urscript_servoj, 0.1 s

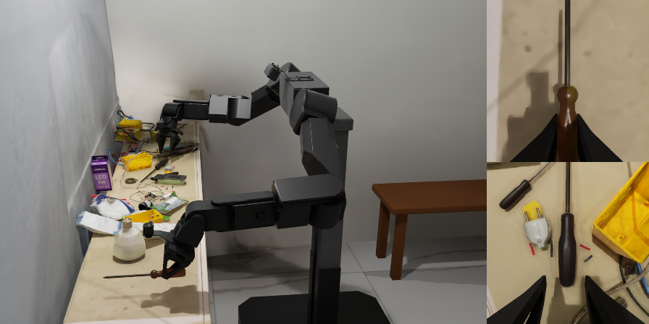R joints -43 50 27 -58 -62 76 71, 582 -390 53, 19 43 -88, 92 -39 0, 41. L joints 18 -66 -16 78 67 -5 -60, 552 554 56, 47 0 -88, 0 -100 -1, 19. Torso joints 66. Base. Camera 485 1768 787, -10 -93 -34, -99 10 0
servoj([-0.7426, 0.8644, 0.4707, -1.0110, -1.0823, 1.3216, 1.2324]) # right
rq_move(151) # right
servoj([0.3101, -1.1563, -0.2848, 1.3546, 1.1671, -0.0887, -1.0489]) # left
rq_move(207) # left
set_torso([0.066])
set_base([0.000, 0.000, 0.0000])

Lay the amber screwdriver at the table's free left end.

servoj([-0.7444, 0.8643, 0.4729, -1.0053, -1.0777, 1.3259, 1.2250]) # right
rq_move(149) # right
servoj([0.3111, -1.1532, -0.2848, 1.3514, 1.1606, -0.0897, -1.0395]) # left
rq_move(255) # left
set_base([0.000, 0.000, 0.0003])
